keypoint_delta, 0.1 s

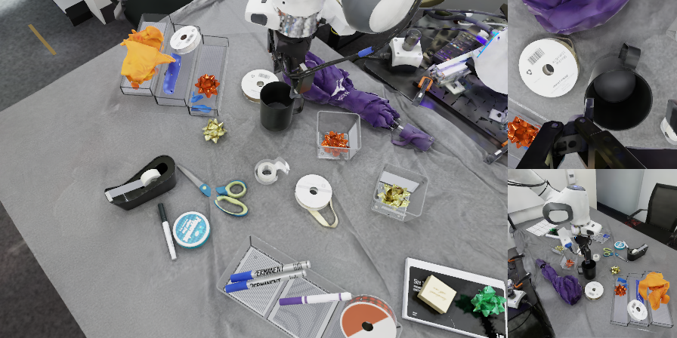R 73 626 538, -1 100 3, 46 3 -89, 72. Camera 777, 0 89 46, 100 0 0

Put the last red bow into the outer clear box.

R451509522508502492498497497
